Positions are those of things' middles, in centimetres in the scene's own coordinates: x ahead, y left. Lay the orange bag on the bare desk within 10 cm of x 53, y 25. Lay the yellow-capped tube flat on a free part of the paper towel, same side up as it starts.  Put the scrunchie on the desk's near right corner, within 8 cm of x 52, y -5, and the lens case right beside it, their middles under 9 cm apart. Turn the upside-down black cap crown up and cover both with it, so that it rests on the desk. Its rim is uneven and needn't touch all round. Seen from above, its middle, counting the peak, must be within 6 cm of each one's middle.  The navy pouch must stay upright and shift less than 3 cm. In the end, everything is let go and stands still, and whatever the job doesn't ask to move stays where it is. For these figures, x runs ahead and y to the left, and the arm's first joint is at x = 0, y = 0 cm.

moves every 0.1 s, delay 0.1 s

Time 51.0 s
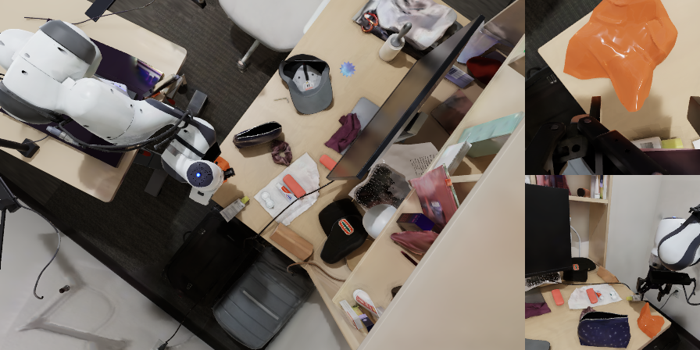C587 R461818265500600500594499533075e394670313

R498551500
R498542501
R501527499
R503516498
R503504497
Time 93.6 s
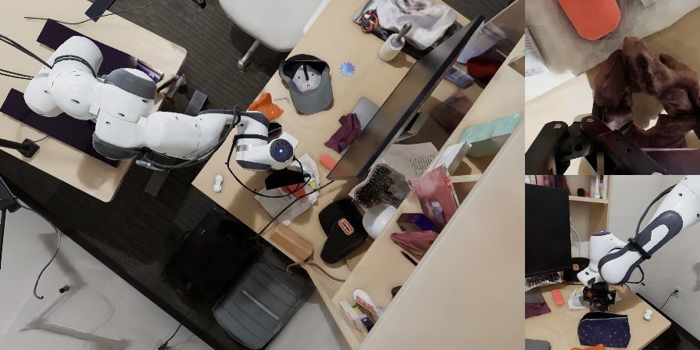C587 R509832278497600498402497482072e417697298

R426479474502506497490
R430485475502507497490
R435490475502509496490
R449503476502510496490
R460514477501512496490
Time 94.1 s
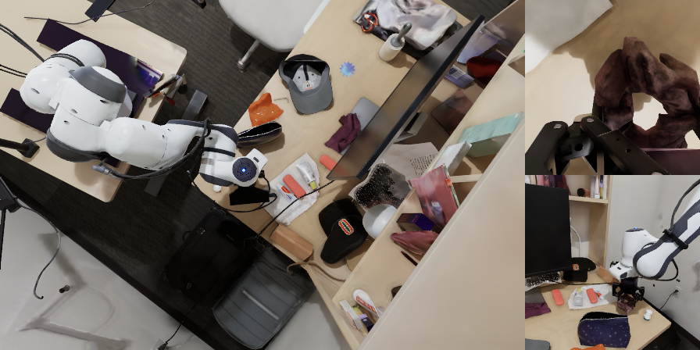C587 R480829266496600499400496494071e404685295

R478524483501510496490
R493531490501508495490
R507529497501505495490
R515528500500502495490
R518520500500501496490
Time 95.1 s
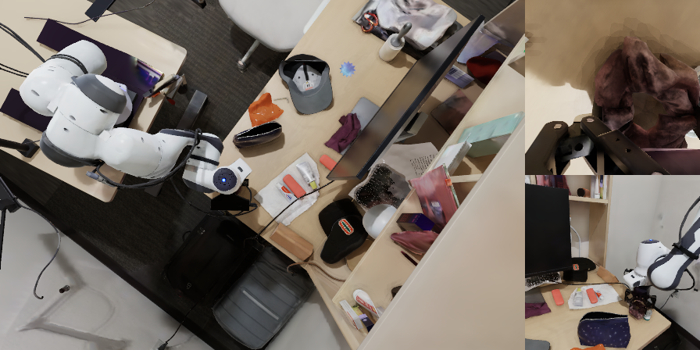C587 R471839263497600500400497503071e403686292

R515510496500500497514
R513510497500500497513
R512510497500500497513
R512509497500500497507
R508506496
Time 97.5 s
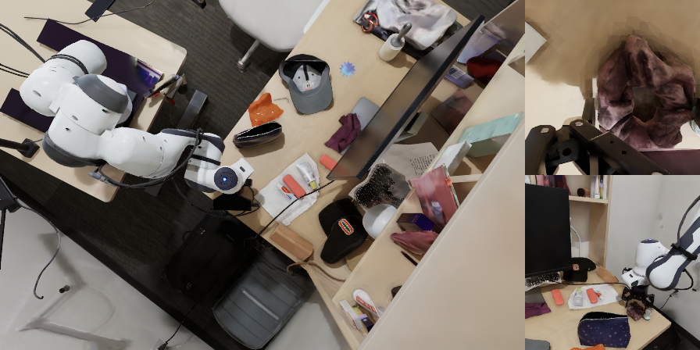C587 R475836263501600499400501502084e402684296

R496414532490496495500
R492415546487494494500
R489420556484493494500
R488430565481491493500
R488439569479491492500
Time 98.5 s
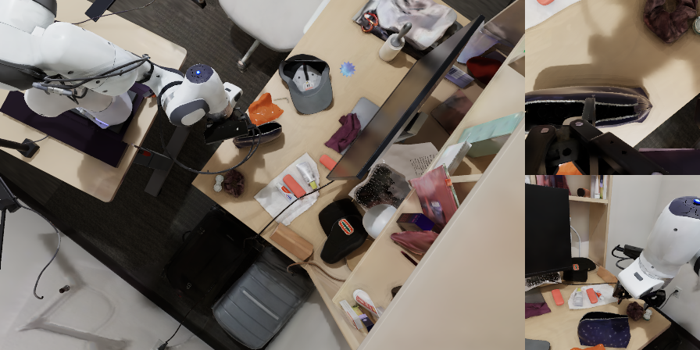C587 R479797307524590465405515473084e382661331

R512492568489482489500
R517503562492482490494
R521511558495482491494
R527521555498483492487
R533529554500483492491
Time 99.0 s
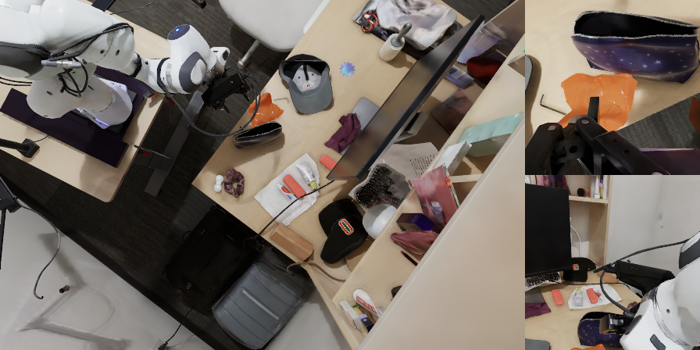C587 R483798334545582466418523448075e384662335

R538536554503483492484
R540541554505483492491
R543544556507484492484
R545545558508485491491
R547543560509491488484
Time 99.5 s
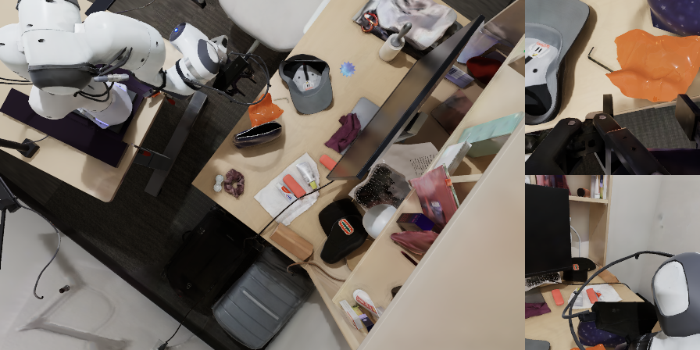C587 R494812353559578482435534432049e401670330

R548541561510496486491
R546531555510510483484
R544522548510521481491
R536508532507528483493
R527497518504532486500
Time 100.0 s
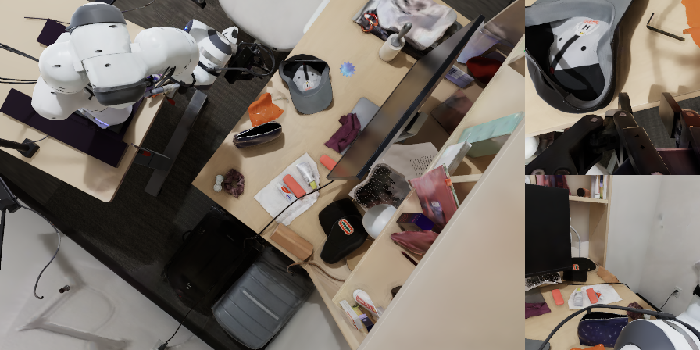C587 R507824371572566482437553444031e419684329

R521494507502528491500
R519494503501522494500
R516496500500514496500
R512499497500508498500
R508500496500505500500
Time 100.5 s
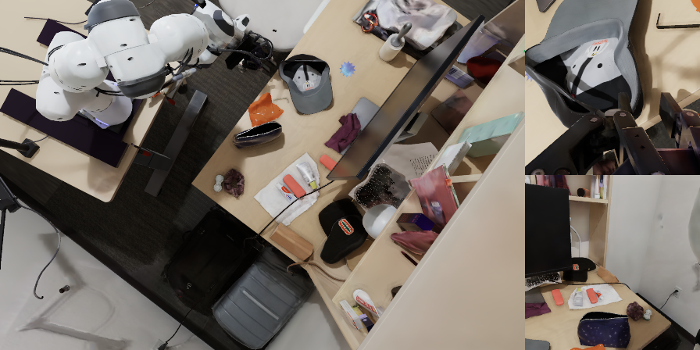C587 R513823375572561466430560461031e425691335

R505499495499504500500
R504497495499503500500
R503496495499503500500
R503495495499503500500
R503496496
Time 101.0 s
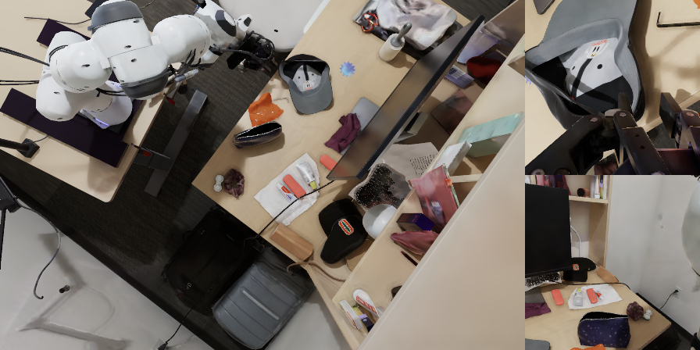C587 R513824374571561465430560462031e426692334

R502496497
R500497499
hold
hold
hold
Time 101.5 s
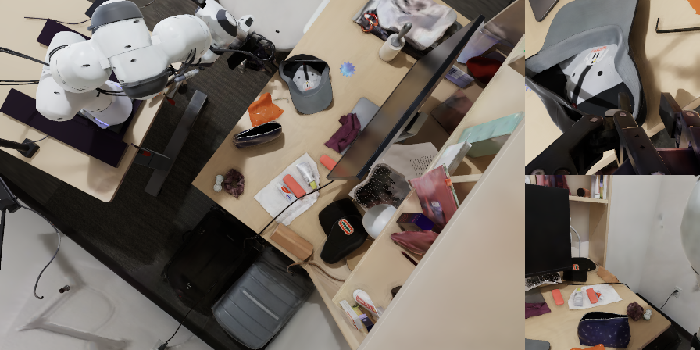C587 R514824373570561463429560464031e426692335

R499498501
hold
hold
hold
hold
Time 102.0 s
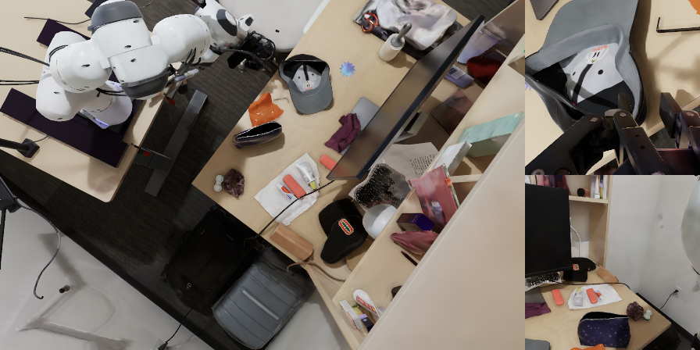C587 R514823373570561463429560463031e427693335

hold
R508508499500502500500
R516518498500504500500
R524526497500505500500
R529534496500505501500
R527535493500503501500
R524532491
R519526493
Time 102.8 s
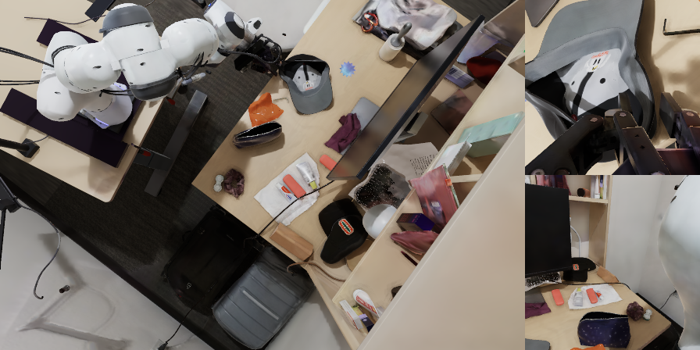C587 R521829371568561459427560467031e430699335

R515519496
R510513501
R506508504501497499500
R505507505501497499500
R505507505501497499500
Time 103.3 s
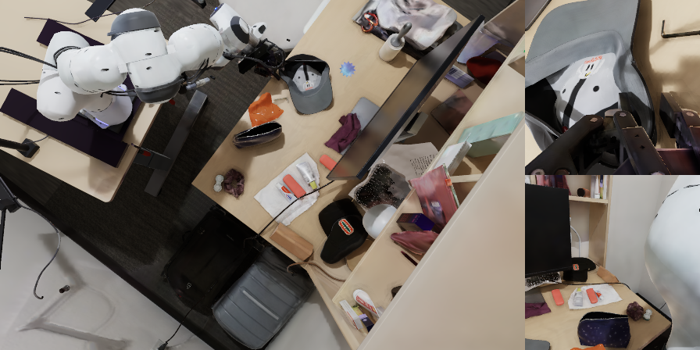C587 R523832369567561458426559467031e432702335

R505507504501497499500
R505507503501497499500
R506507503501497499500
R505507502
R504507502501499500468
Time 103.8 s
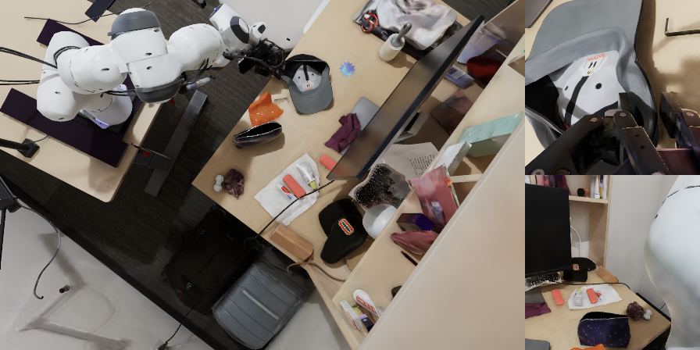C587 R523832370568561459427559466031e432702335

R502505502501500500468
R501503502501500500472
R501501502501500499481
R500499501501500499490
R499499499501501500495
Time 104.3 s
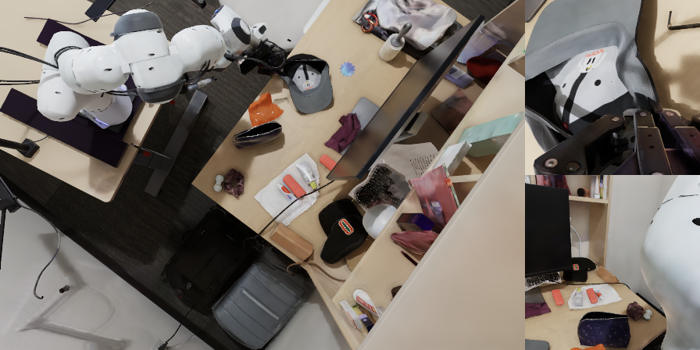C587 R524834370569561460427559465005e433704335

R499499499501501500495
R499499499500501500495
hold
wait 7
R500492495503497501495
R501484491507495503495
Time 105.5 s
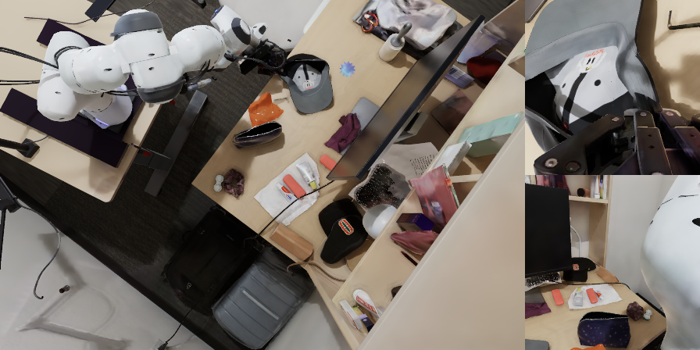C587 R524834370569561461427560466004e432702333

R504466476503485507495
R505449460498477511495
R505437447487470514495
R503431440478466515495
R500435445473467515495
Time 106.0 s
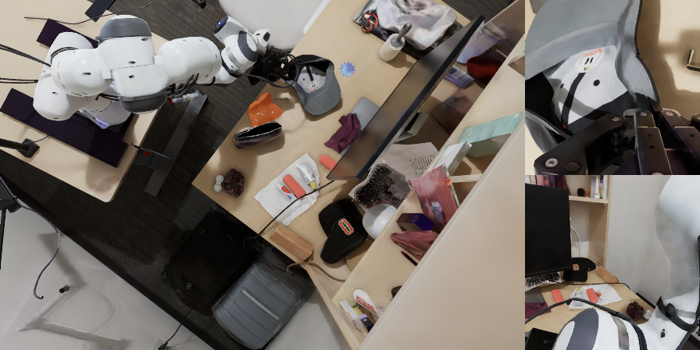C587 R529823360567569474429551452004e426694327

R496442453471470516495
R495449460471473516495
R495453462471474516495
R494456458473477516495
R492457453474479517495
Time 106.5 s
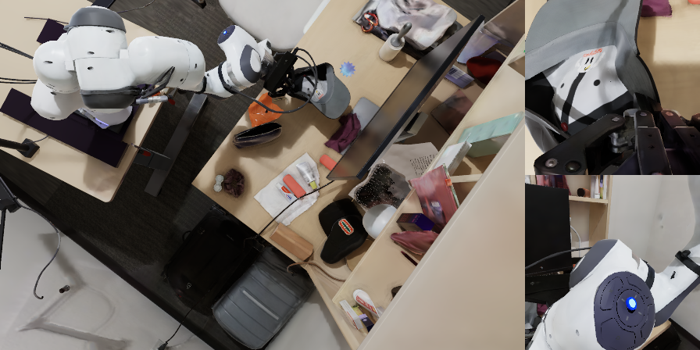C587 R532802343563573473445517418004e414680324

R487458446478483518495
R483458442480486519495
R476459436486492519495
R470461431490496519495
R462465428497503518495
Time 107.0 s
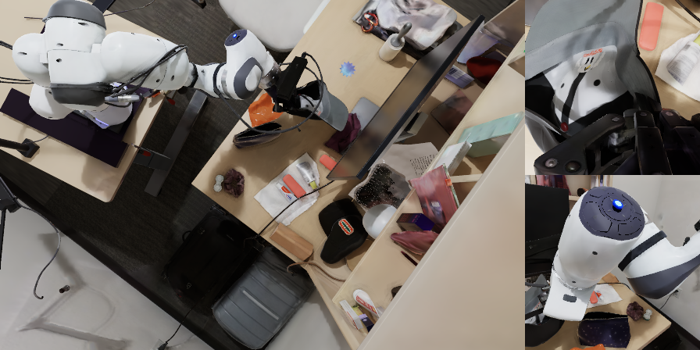C587 R530785320550579463457485411004e404672324

R456470427502509518495
R451477430508514517495
R448482435513517516495
R447487440518520515495
R446491443522522514495
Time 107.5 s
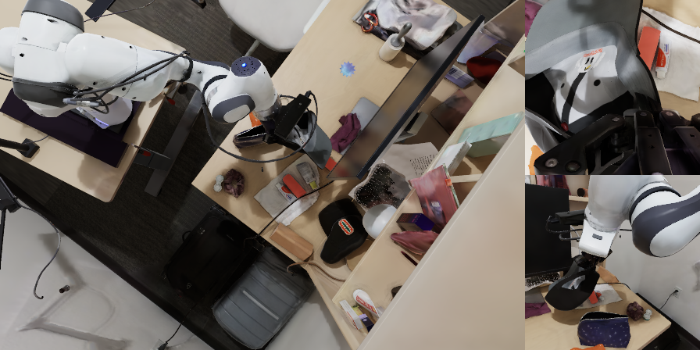C587 R516775291527590467440488421004e394667322

R446493445526524513495
R448494446529526513495
R450496448533527512495
R452498450535527511495
R456502452538527510495
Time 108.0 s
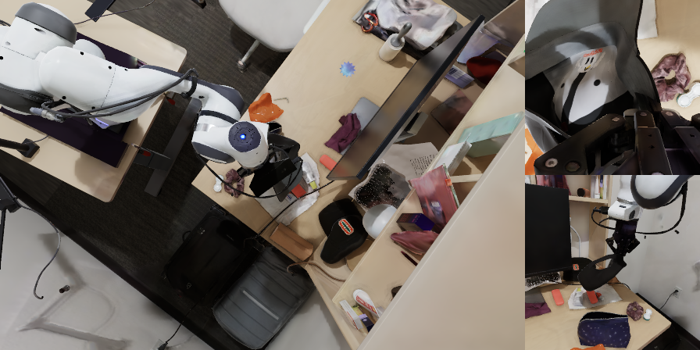C587 R495772269505600496414503450004e389666316

R459506453539527509495
R463509455541527508495
R465511457542527507495
R467513461544527507495
R468514463544528507495
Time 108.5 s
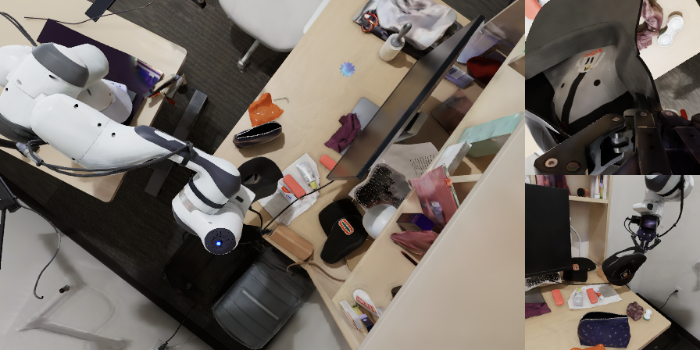C587 R478772253502593538401507487004e388673301

R470516468545528506495
R471518472546528505495
R472522478547528503495
R472524483548528502495
R474530492548527500495
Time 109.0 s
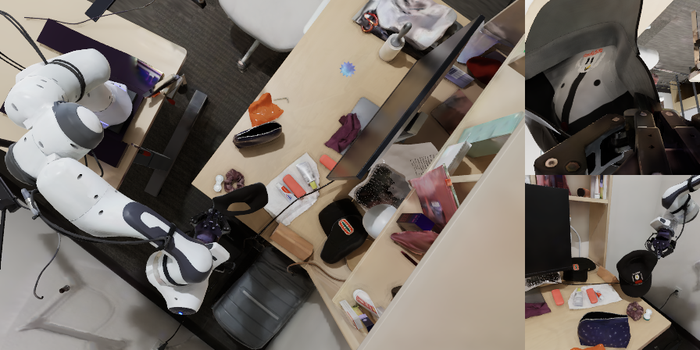C587 R464780243519561577404494528004e386690278

R474533499549526498495
R477539511549524495495
R478543520549524493495
R479545526548523491495
R479544529548522489495
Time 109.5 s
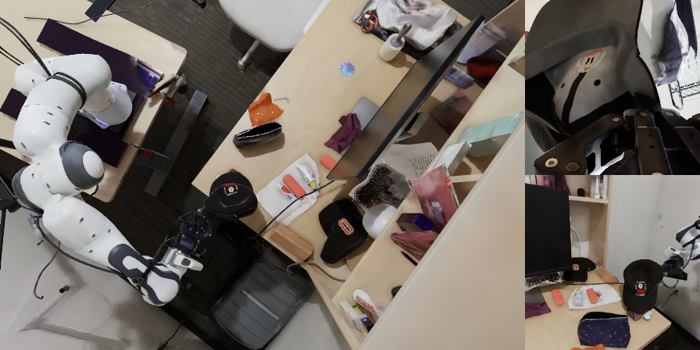C587 R453799245552506585420468551004e375714261

R481537525544519489495
R483532520540516488495
R487521512531512489495
R491513506524509490495
R495501499514505492495
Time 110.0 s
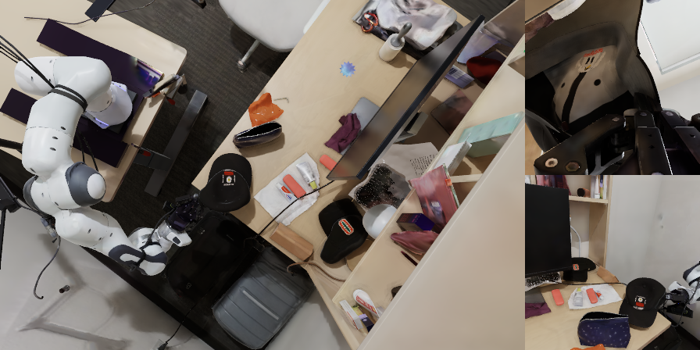C587 R448816255567469568428451549004e366734255

R498492494507502494495
R499486491503500494495
R499483492502499495495
R499484494502500495495
R498486497503500495495
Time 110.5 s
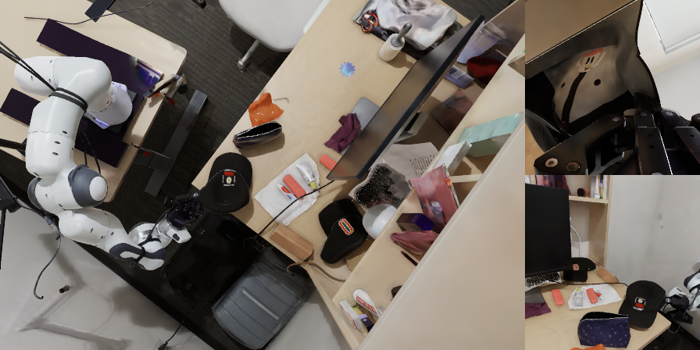C587 R447818254568463563428449547004e364741255

R498487499503500494495
R498489499502500495495
R499493498502501497495
R499497498
R498500498
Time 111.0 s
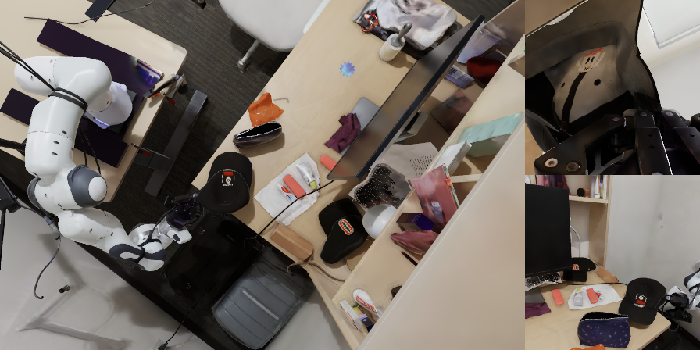C587 R447814254566459563426451546004e364741255

hold
hold
hold
hold
hold
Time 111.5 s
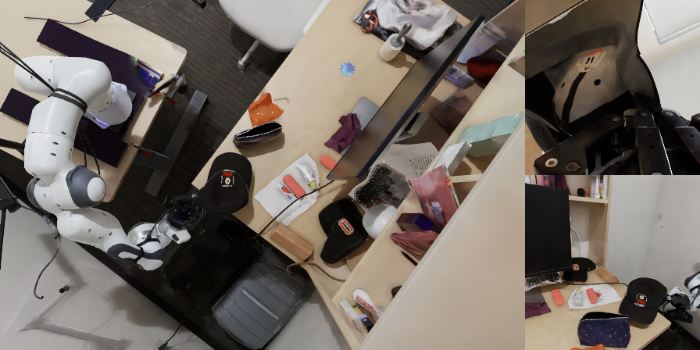C587 R447815254566458562426451546004e363742255

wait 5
R502509502
R503518503
R504526504
R505532504
R503533504
R502532503
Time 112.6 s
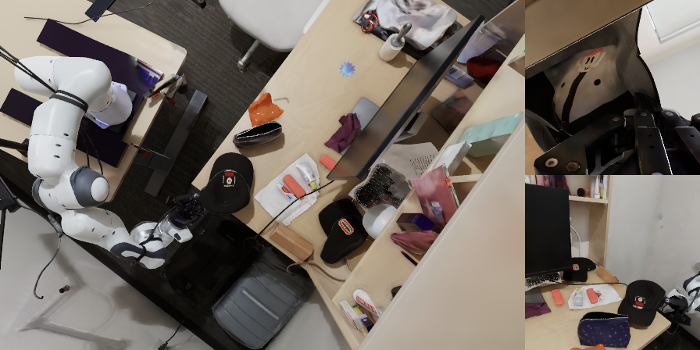C587 R448820254567457561426451546004e364747255

R500528501
R499524501497498501495
R498518501497497501495
R498514502497497501495
R498510503497497501495
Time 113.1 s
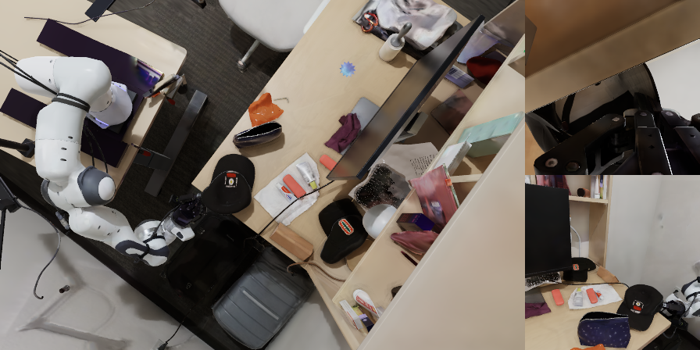C587 R449826254567457560426451547004e365754256

R497508504497497501495e511501501
R497508504498497502495e510500501
R497508504498497502495
R499508504498498502495
R499508504
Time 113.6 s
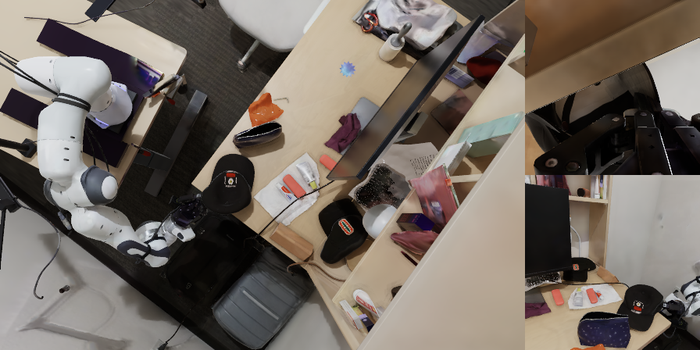C587 R448826254566457562425452546004e366755256

R499508504498499502522
R499508504498499502522
R499507503498500501520
R500502501498501500511
hold
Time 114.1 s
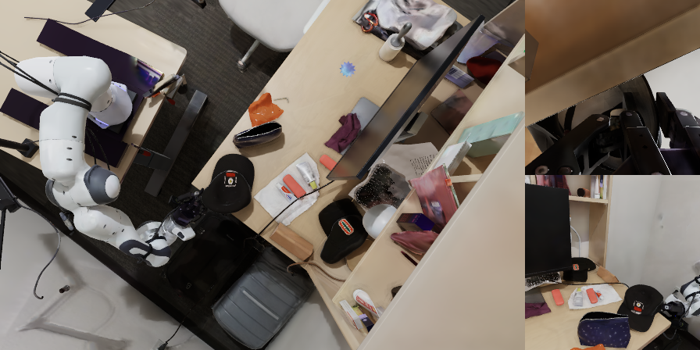C587 R448829255566459563426450545026e367755257

R501499498
R501499498
R501499498
hold
R500498499
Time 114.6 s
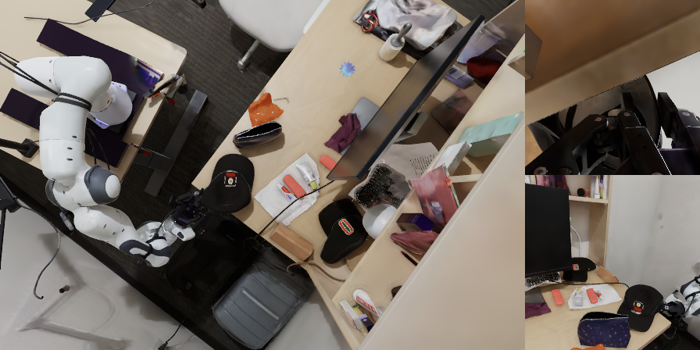C587 R448829255566459563426452546026e367755257

R500498500
R500498500
R500498500
R500498500
R500498500
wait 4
R495502496
R490505492
R483510485
R478514479500498501500
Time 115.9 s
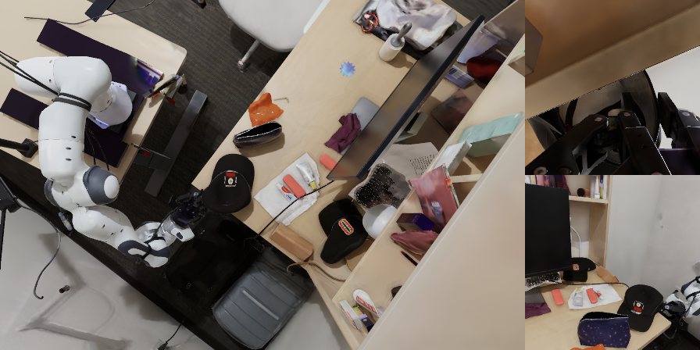C587 R447829253567459562426452547026e367755257

R477518477498495503500
R477519478497492505500
R481519482494490507500
R485517486492488509500
R490514490492487510526
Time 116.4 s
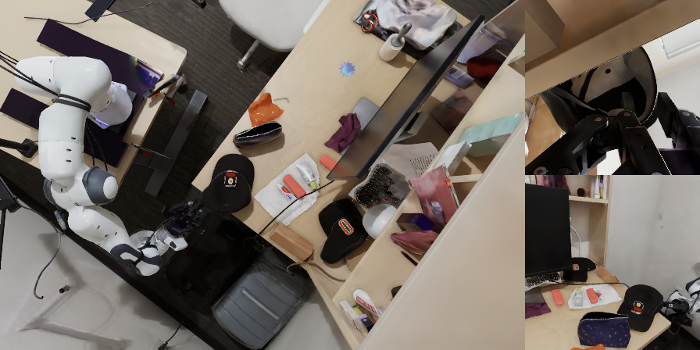C587 R441832243569468565429450550026e365758257

R494513494492487510526
R496511498493488508540
R497510501495489507540
R496509503497491506540
R495508504498493505532
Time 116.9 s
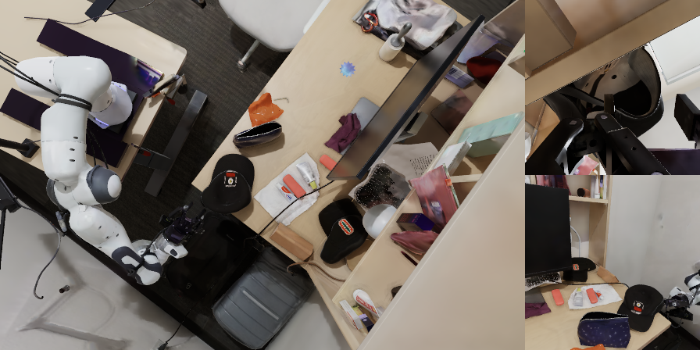C587 R441834241566477572429450549060e367758257

R494507504499494504523
R494506504500495503514
R494506504500495503506
R496504503500495502500e509505502
R498502503500496501500e508505502
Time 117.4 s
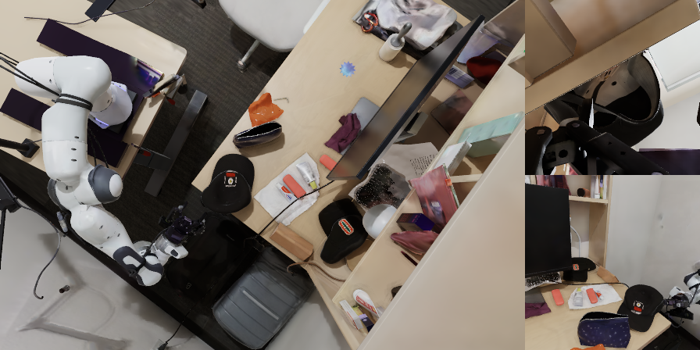C587 R439835241564480575429448547087e368759257

R500502502
R502501500
hold
R499501498
R500500497
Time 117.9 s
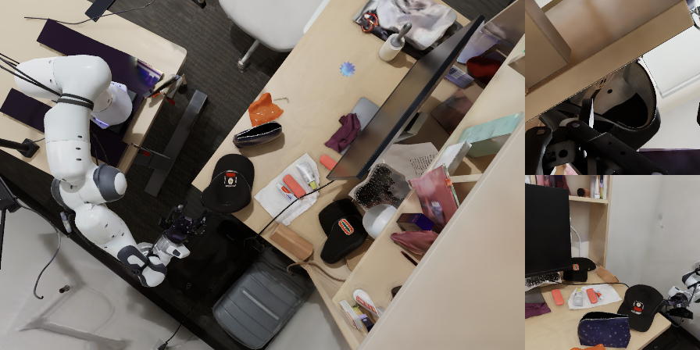C587 R439836242561481577427448544087e370759258

R501499497
R501498497
R500497498
R500498499
R500498499
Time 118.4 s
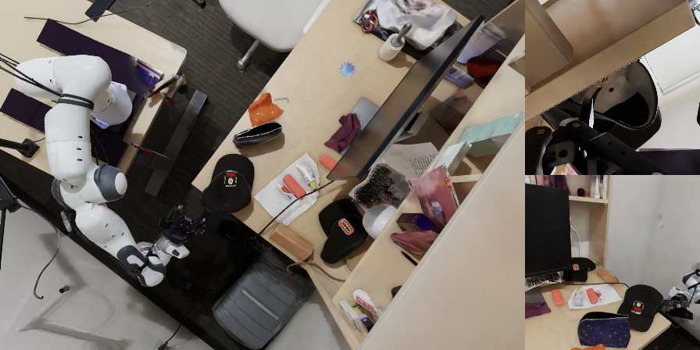C587 R439836242562480576428448545087e370760258

hold
hold
hold
hold
hold
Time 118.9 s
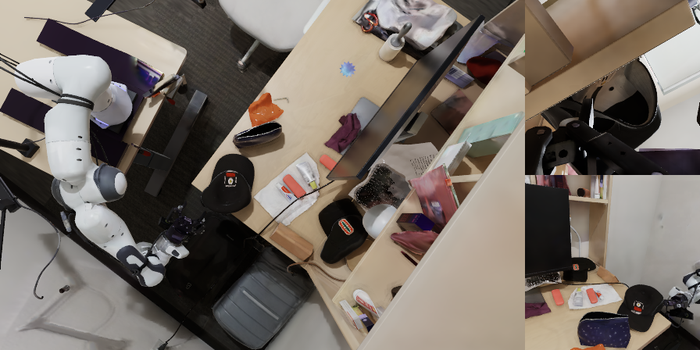C587 R439836241562480576428448545087e370760258

hold
hold
hold
hold
hold
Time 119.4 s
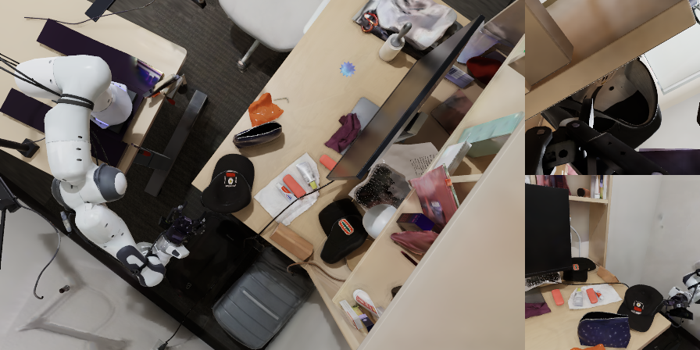C587 R439836241562480576428448545087e370760258

hold
hold
hold
hold
hold
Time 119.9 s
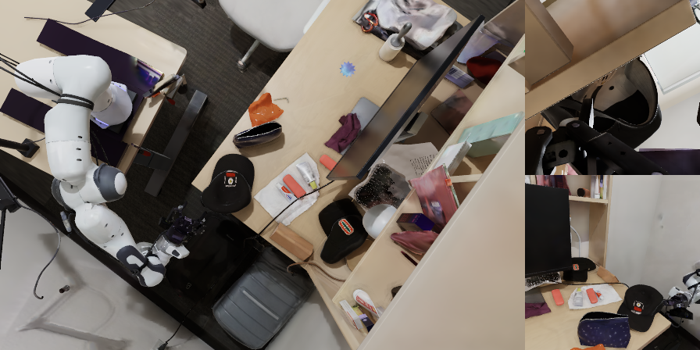C587 R439836241562480576428448545087e370760258

done
